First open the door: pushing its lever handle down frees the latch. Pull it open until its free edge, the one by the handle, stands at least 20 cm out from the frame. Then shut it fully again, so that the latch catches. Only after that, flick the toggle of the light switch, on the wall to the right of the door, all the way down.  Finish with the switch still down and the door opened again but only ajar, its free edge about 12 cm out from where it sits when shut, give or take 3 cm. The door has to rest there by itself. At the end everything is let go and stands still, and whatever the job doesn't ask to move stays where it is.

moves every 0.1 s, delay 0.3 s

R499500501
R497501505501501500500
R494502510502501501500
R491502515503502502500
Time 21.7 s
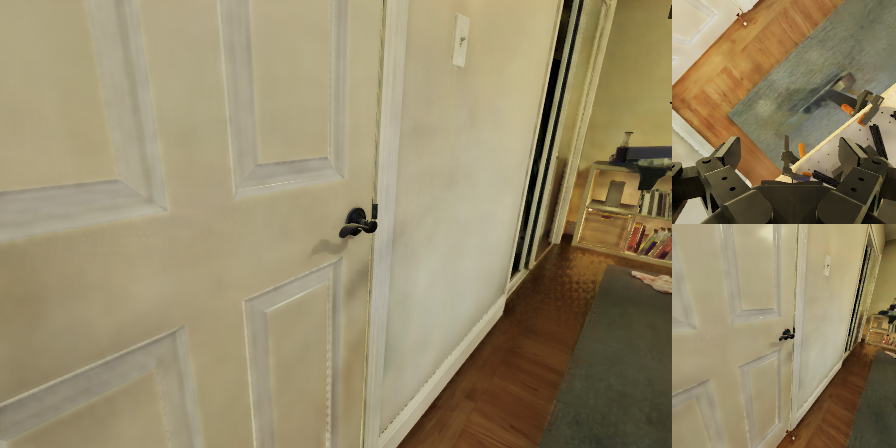C518 R609509342499600498599501511085

R488503520504503503500
R484504525505504503500
R481506529505505504500
R478507532506505504500
R475507536507506505500
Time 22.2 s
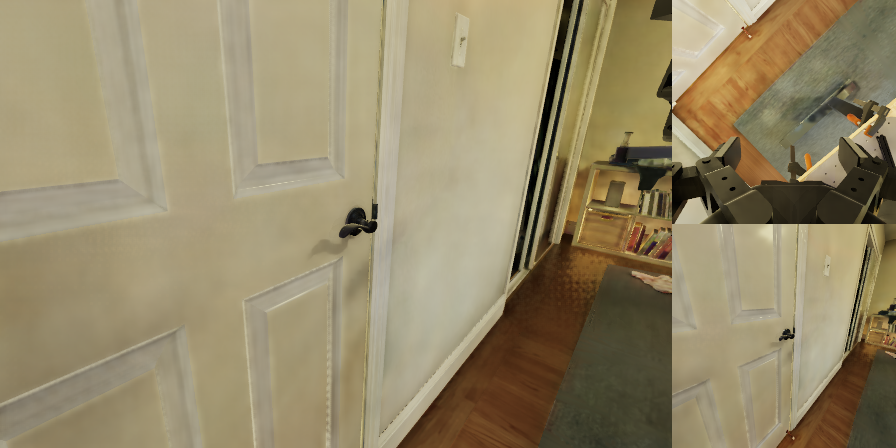C518 R605510348496600503600503508085

R472507539508506506500
R470508541508507507500
R468509542508507508500
R466510544509507508500
R464510544509507509500
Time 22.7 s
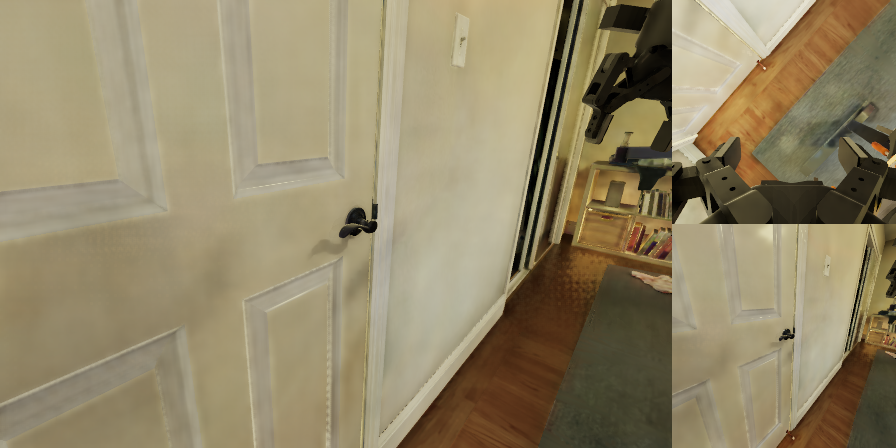C518 R594512365489598515599511500085

R463511544509508510500
R462511543509508512500
R462513542509508512500
R461513539509507513500
R461514537508507513500
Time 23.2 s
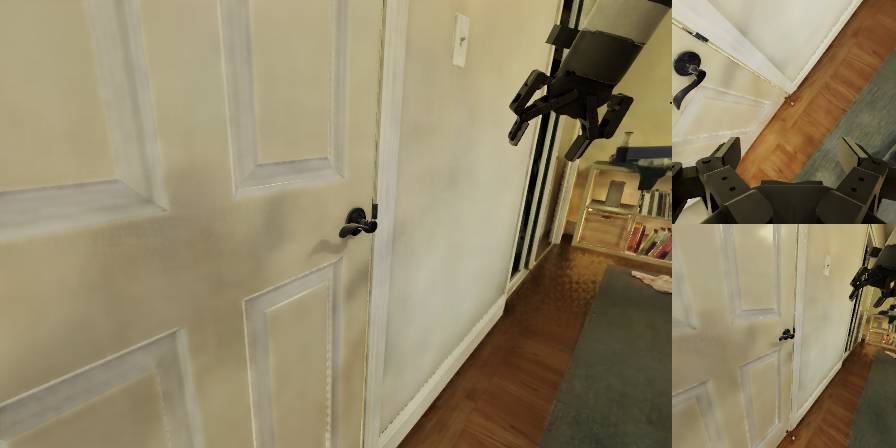C518 R578516385477592531596527491085

R461514534508507515500
R462515531508507515500
R463516527508507516500
R464517523507506516500
R465518519507505516500
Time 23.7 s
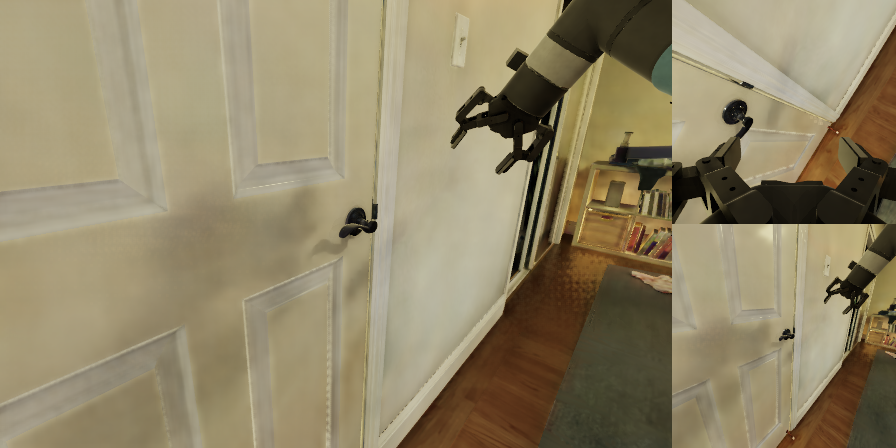C518 R560521403463580548586549486085

R467518516507505516500
R470518512506504517500
R472518508506504517500
R475518503505503517500
R477518499505502517500
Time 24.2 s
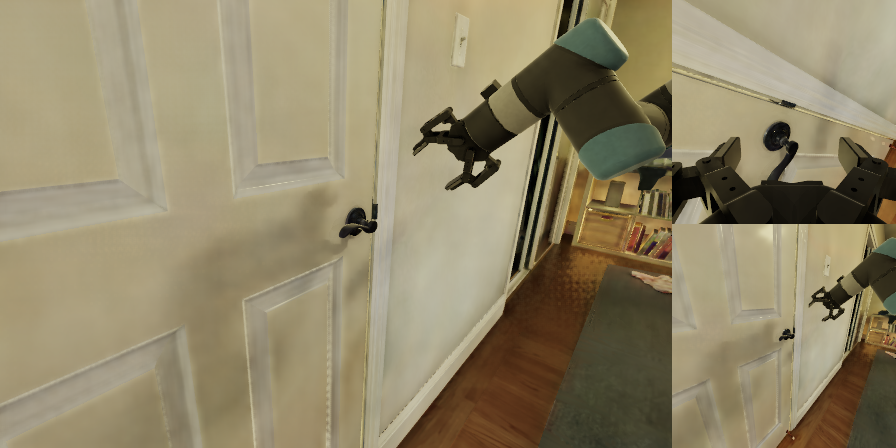C518 R544528413449561561569571486085

R480518496504501517500
R482519492504501516500
R485519489503501516500
R488518487503500515500
R491517486503500515500
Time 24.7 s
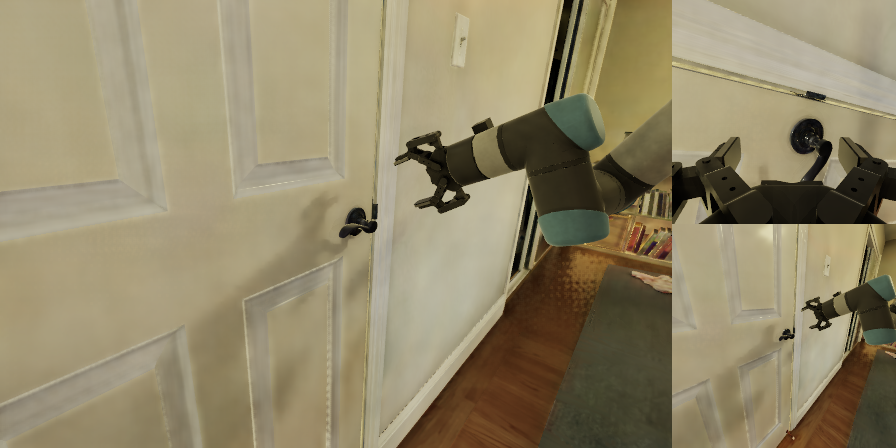C518 R533534414438540567546588491085

R493517484503499514500
R494517482502499514500
R496516482502498512500
R497514482502499511500
R499513483502498510500
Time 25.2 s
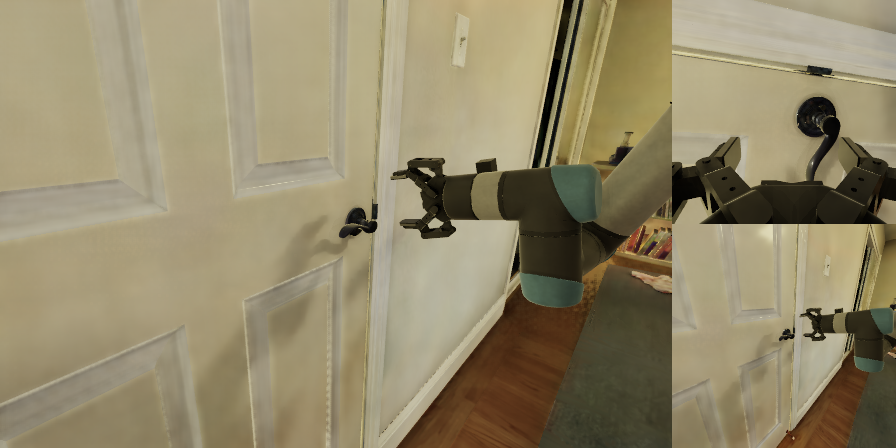C518 R529541408430520569523597496085

R499512483501498509500
R500511485500498508500
R501510487500499506500
R501509489500499505500
R501507491500499503500
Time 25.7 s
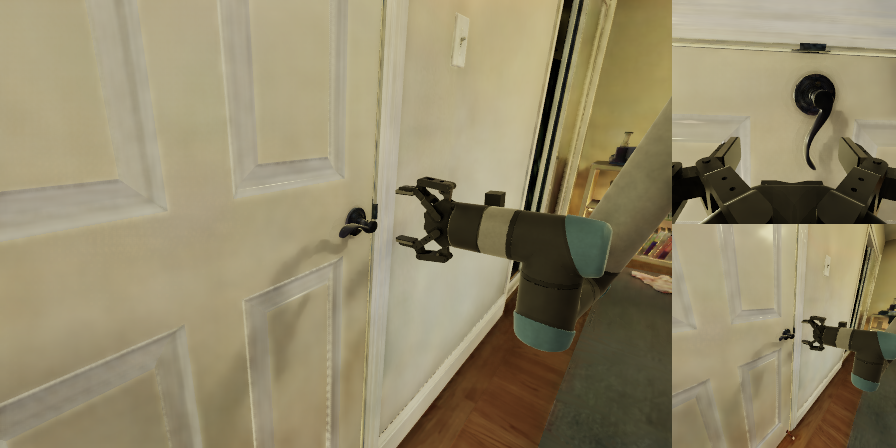C518 R528546400427505568506600499085

R500506494
R500504497
R500504498
R500503499
R500503499
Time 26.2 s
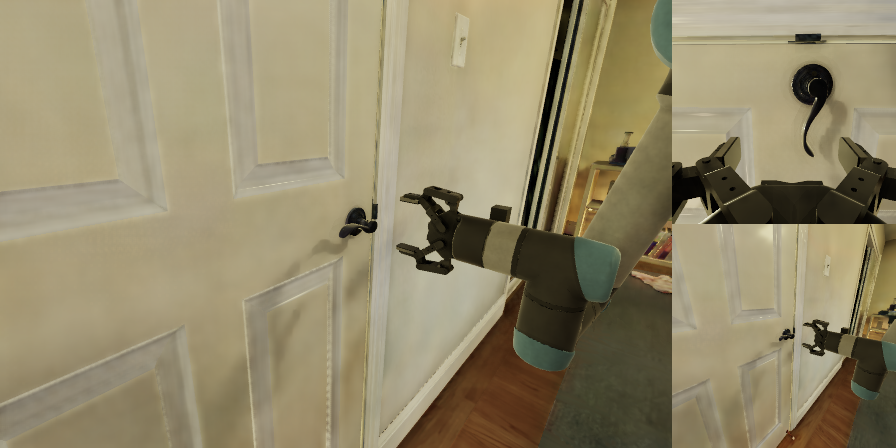C518 R529548397426500567500600500085

R500503499
R500502499
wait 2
R494503502500500500460
R489504504500500500460
R486505506500500500460
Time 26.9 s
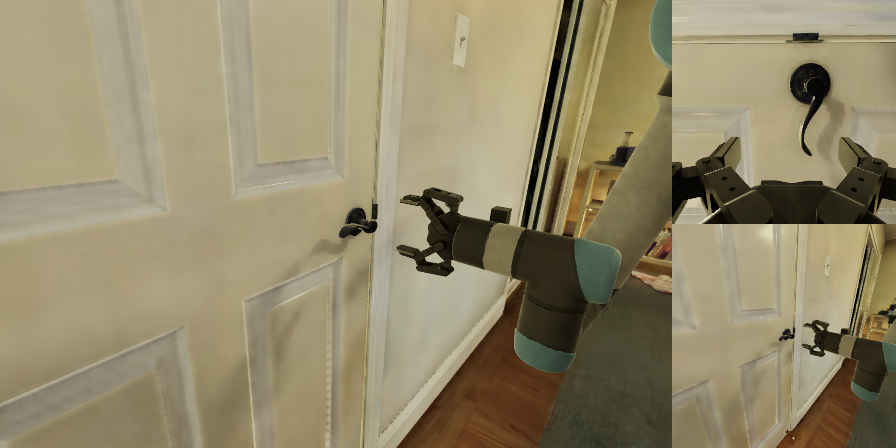C518 R529548396426500567500600500085

R486504507500500500465
R486504507500500500481
R485504507500501500489
R490503505
R490503505
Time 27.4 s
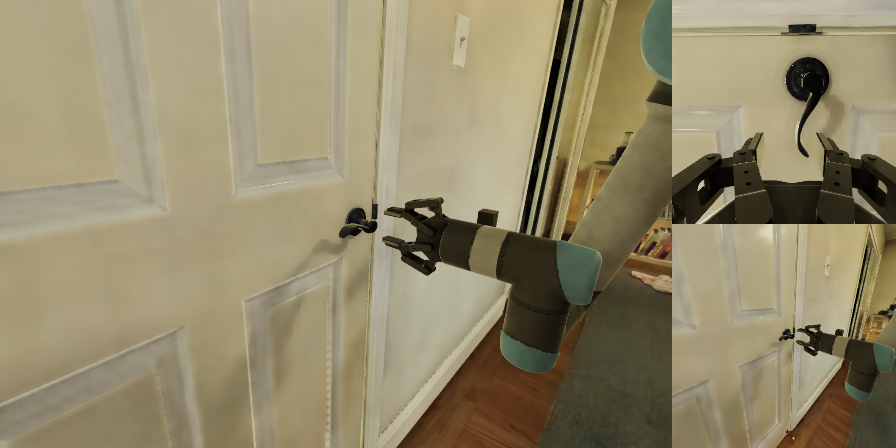C518 R524550398425500567500600500040

R490503506
R486504507
R486504507
R486504507
R486504507
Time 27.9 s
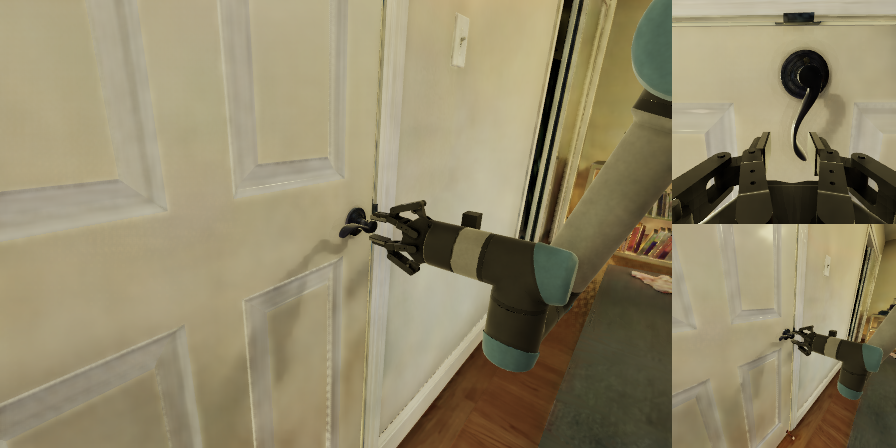C518 R518552400426500567500600500034

R490503505
R491501507
R491500509
R488500512
R490500510
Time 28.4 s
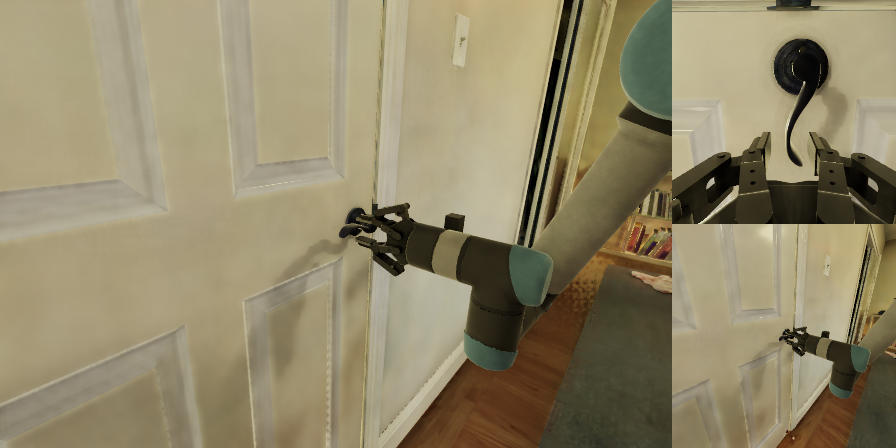C518 R512553403426500567500600500034

R492500509
R495500506
R496500504
R498499502500500500466
R499499501500500500466
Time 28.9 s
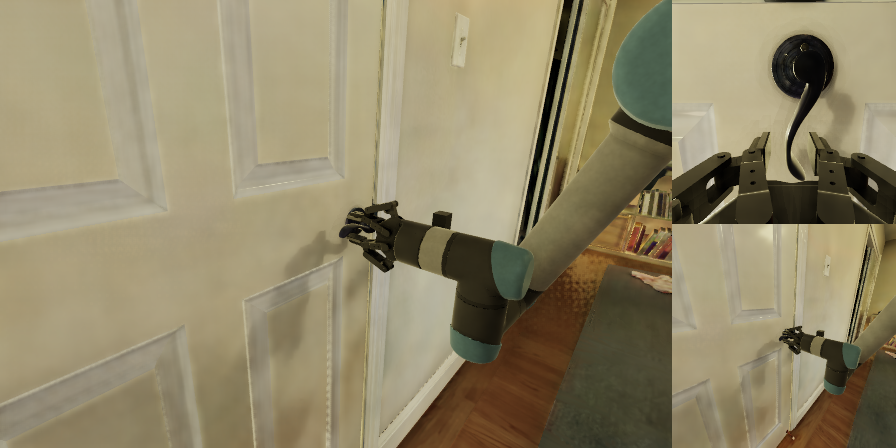C518 R508554407426500567500600500034

R500500501501500500467
R500499501501500501482
R500499501500500501491
R501499501500500500491
R501500501500500500491
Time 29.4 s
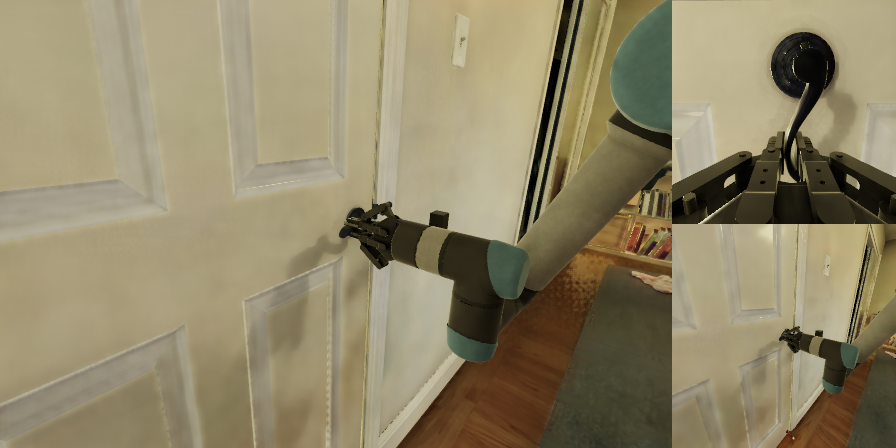C518 R507554407426500567500600500009

hold
hold
hold
hold
R500505500506501494491
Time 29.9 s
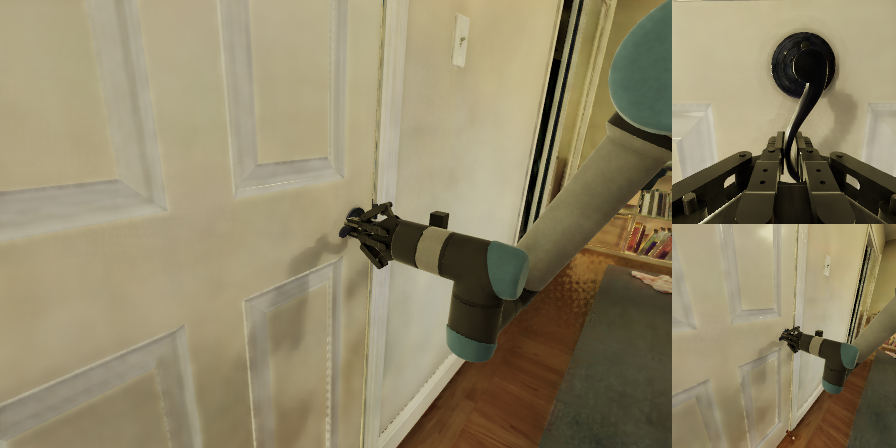C518 R507553408426500567499600500009

R500509499512501489491
R500513500517501485491
R500514500517500485491
R501514502517500484491
R502514502517500484491
R502514503517500485491
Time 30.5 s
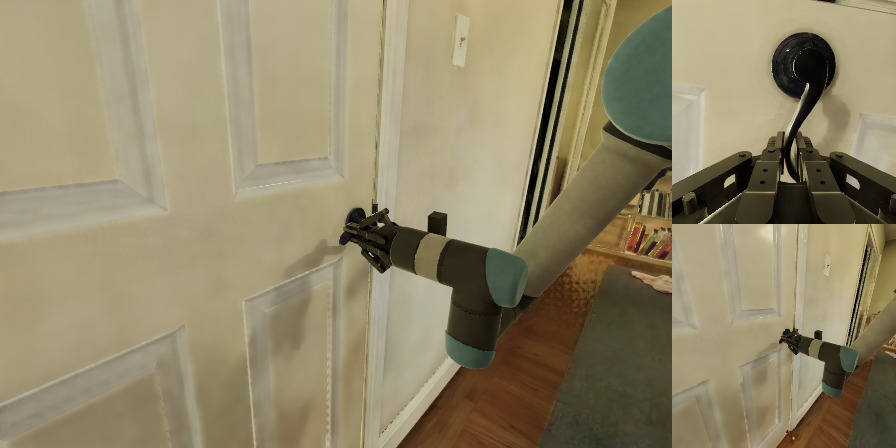C518 R507557407426500567513598515009

R503513503517501485491
R504513504517501485491
R505513505517501484491
R506511503514500487491
R507508500511501490491
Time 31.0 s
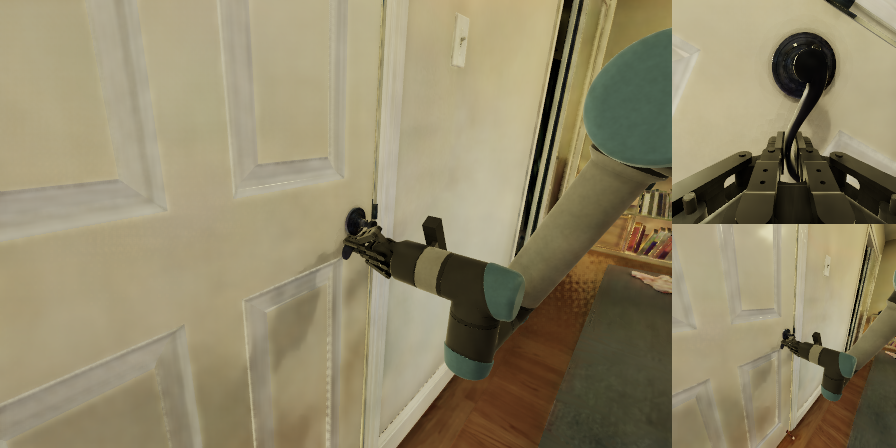C518 R508563408426500567535585540009

R510504494505502496491
R511501491501503499491
R512500488499503501491
R511500489499503501491
R511499488499503501491
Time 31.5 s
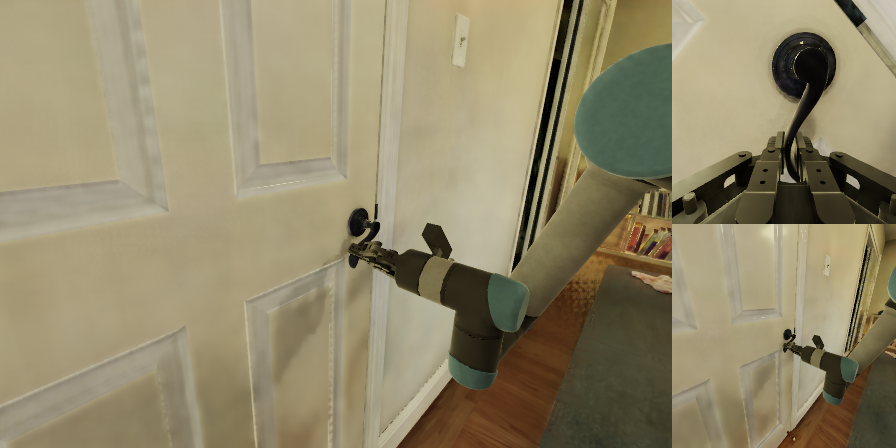C518 R511567407427500568548570552009

R511499488498503501491
R511499488499503501491
R510499488498503502491
R509498488497503503491
R509497487496503504491
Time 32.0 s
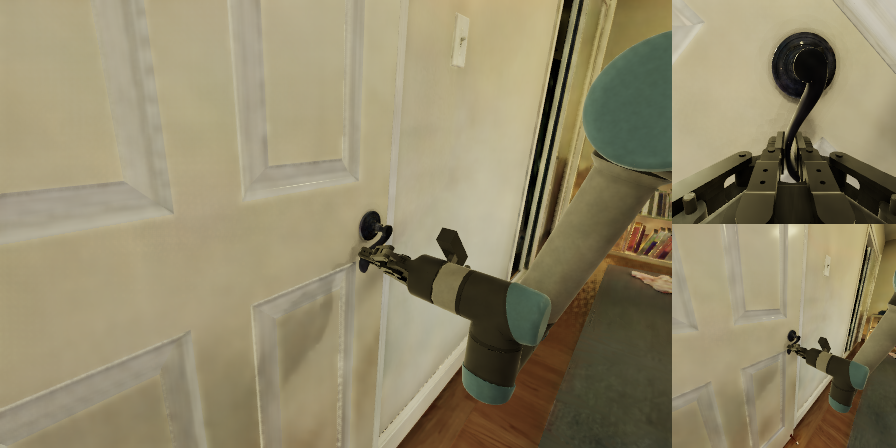C518 R515567402430500571549572549009

R509497487496503504491
R509497487496503504491
R509497487496503504491
R509497487496503504491
R509497487496503504491
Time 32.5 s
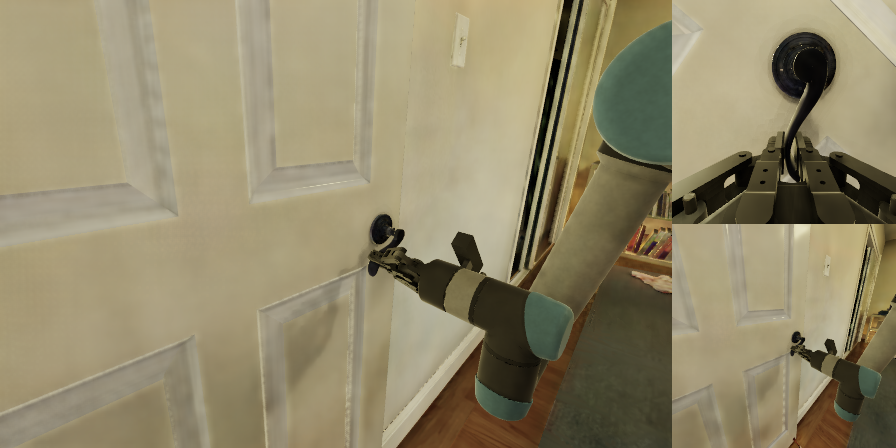C518 R520566396433499574547576544009

R509497487496503504491
R509497487496503505491
R509496487496503505491
R509497486496503504491
R509497486496504504491
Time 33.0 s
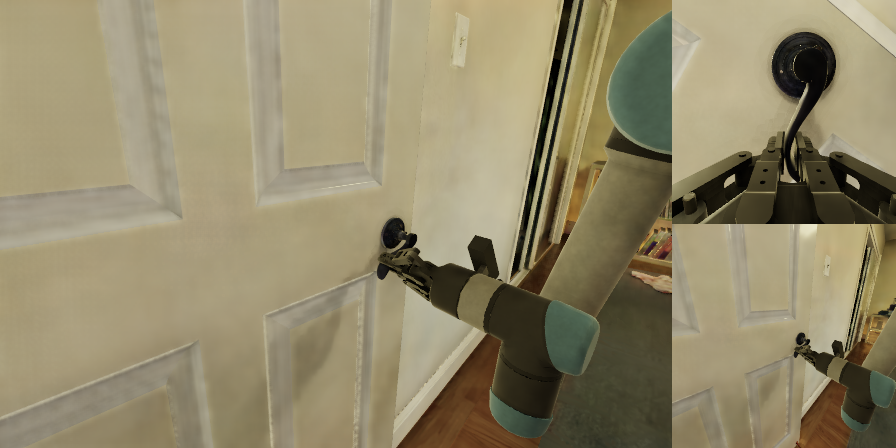C518 R523564390436499576544582537009

R509497487497503504491
R508496487497503504491
R508496487497503504491
R508496486496504505491
R508496486496503505491
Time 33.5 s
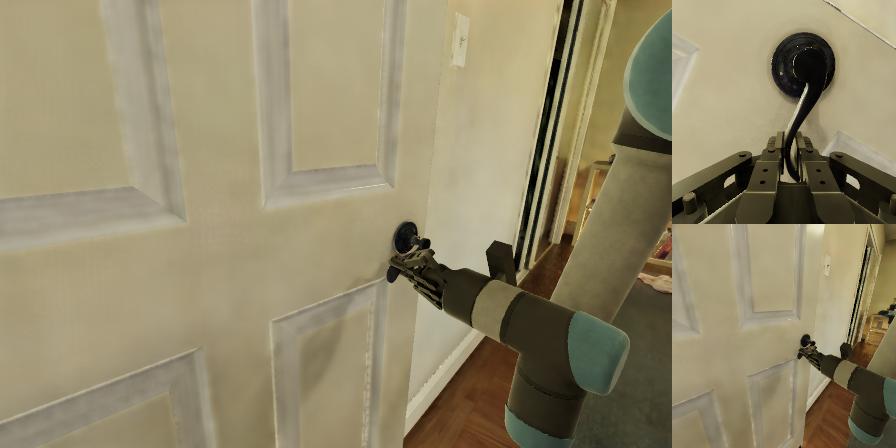C518 R527563384439499579539587531009

R509496486497503505491
R508496486497503504491
R508496486497503504491
R508496486497503504491
R508496486497503505491
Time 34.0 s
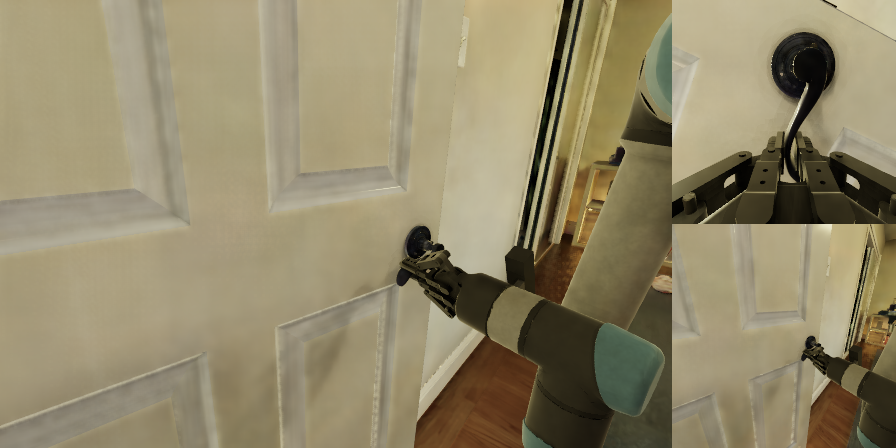C518 R531561378443499582534591525009

R508496486497503505491
R508496486497503505491
R508496486497503505491
R508496486497503505491
R507496486497503505491
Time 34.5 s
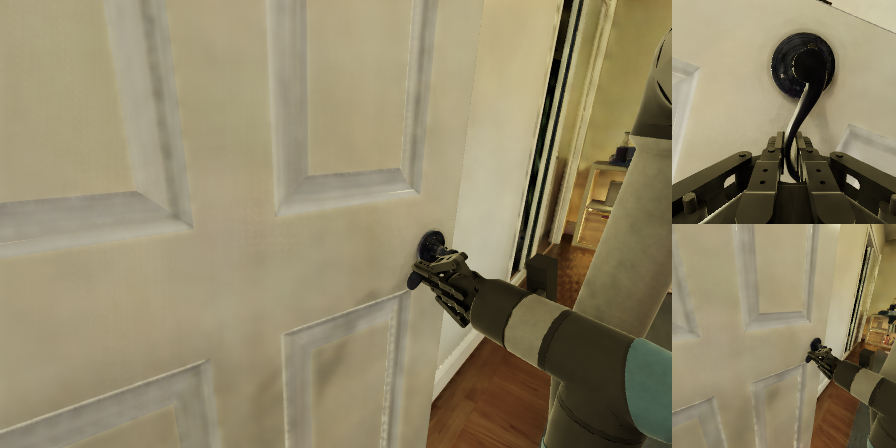C518 R534560371446500584529594519009

R502496497497501505491
R497495507497499505491
R493495514497497505491
R493495514497497505491
R492495514497497505491
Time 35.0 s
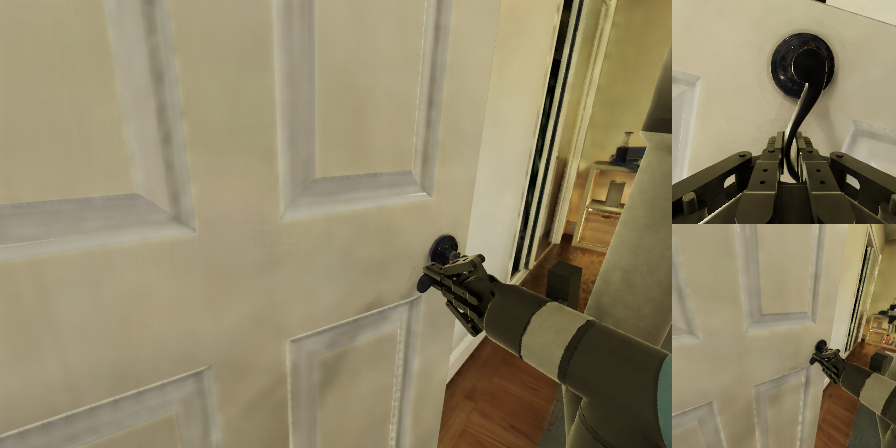C518 R537559367449500586522597514009

R492495515497498505491
R493495514497498504491
R493495514497498505491
R493495514497497505491
R492495515497497505491
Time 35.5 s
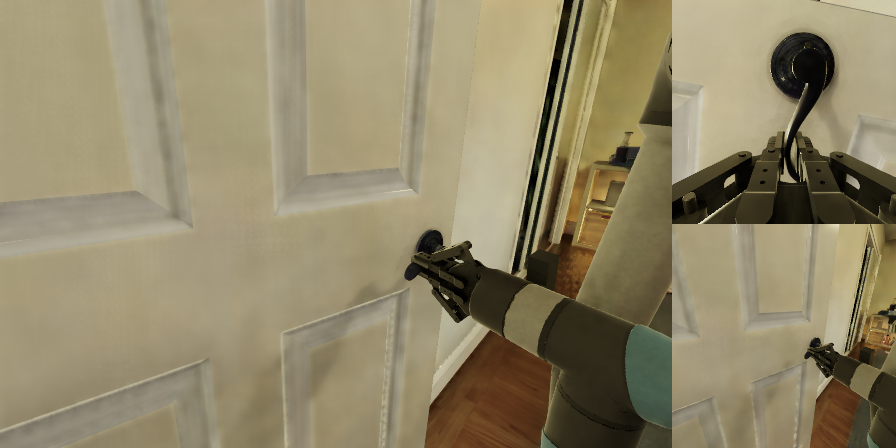C518 R533557373445500584514598510009

R492496515497497504491
R492495515497498504491
R492495514497498505491
R493495514497498505491
R492496514498498504491
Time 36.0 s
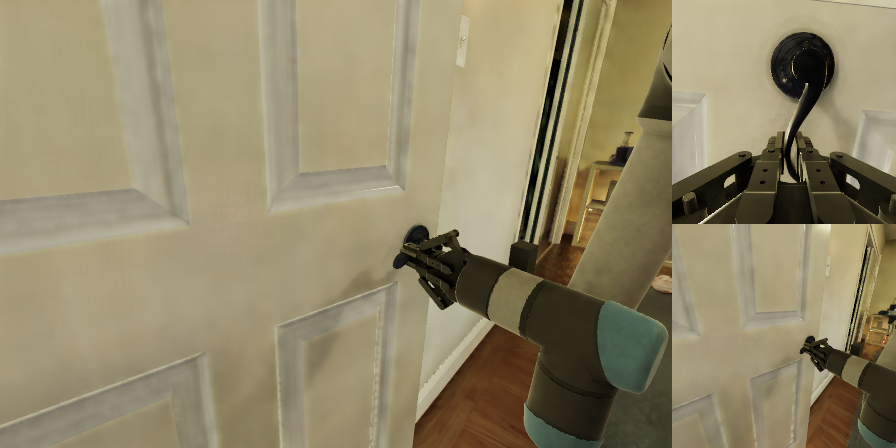C518 R529555379441500581507600505009

R491497514498497502491
R491498514499497501491
R491498514499497501491
R491498514499498502491
R491498514499498502491
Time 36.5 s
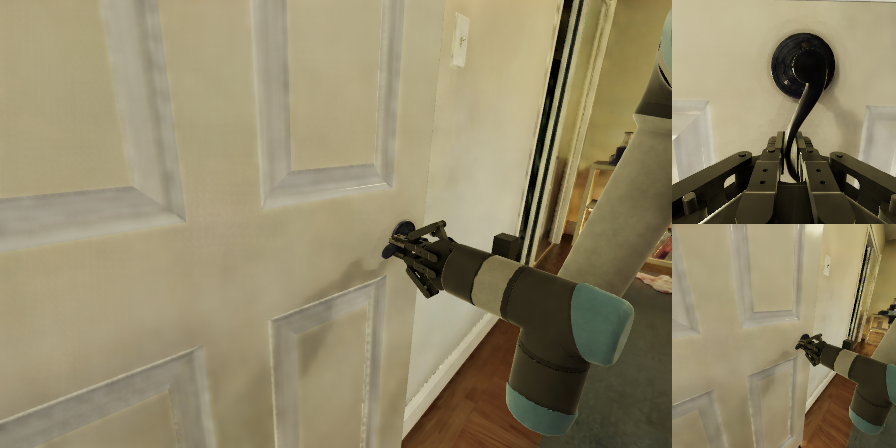C518 R526554385438500578502600502009

R491498514499498502491
R491499513500497501491
R490499513
R490499513500497500491
R490499514
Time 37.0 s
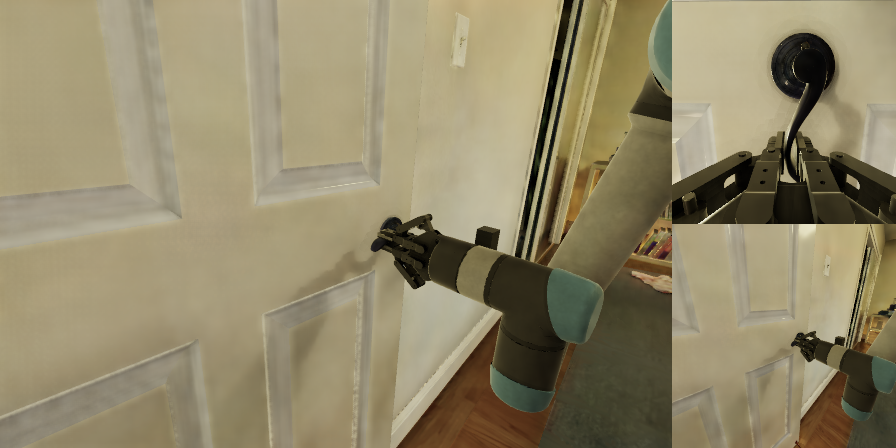C518 R521554391435500576500600500009

R490499513500497500491
R490499513501497500491
R491499512501497500491
R493499509
R494499508500499500491
